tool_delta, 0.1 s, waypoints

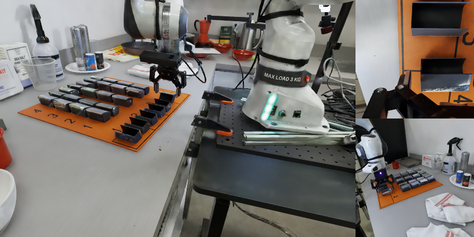R -25 316 735, 0 100 1, -92 -1 39, 85. Camera 350, 3 50 87, 100 -5 0

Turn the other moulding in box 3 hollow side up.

R495504501501502497467
